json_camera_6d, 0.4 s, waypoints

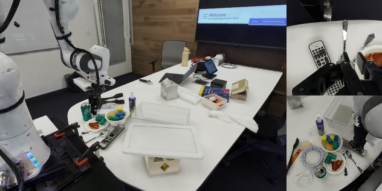R -268 89 844, -21 94 27, -65 -34 68, 20. Camera 635, -1 -90 -44
{"arm": {"position": [-0.268, 0.089, 0.844], "rotation": [-0.729, 0.038, -0.684, -0.652, -0.342, 0.676], "gripper": 0.020}}

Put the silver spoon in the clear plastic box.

{"arm": {"position": [-0.278, 0.227, 0.914], "rotation": [-0.733, 0.019, -0.680, -0.647, -0.329, 0.688], "gripper": 0.020}}
